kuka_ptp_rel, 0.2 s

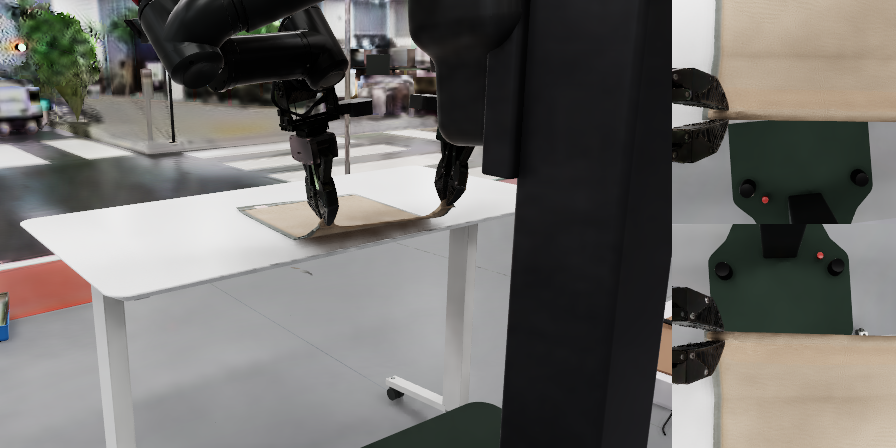R joints -49 -52 73 -145 -80 89 -23, 182 -127 64, 1 17 -98, 100 -8 0, 9. L joints -40 64 -80 -154 -6 80 -51, 210 164 61, -1 -17 -98, -100 8 0, 9. Camera -814 881 378, 78 -57 -25, -59 -81 0

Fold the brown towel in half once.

R: PTP_REL {A1 -10.05, A2 -0.24, A3 -0.26, A4 1.16, A5 -15.95, A6 0.00, A7 -7.21}
R: GRIP(0.0)
L: PTP_REL {A1 -7.71, A2 -0.21, A3 1.33, A4 -3.40, A5 0.73, A6 3.80, A7 -6.70}
L: GRIP(0.0)
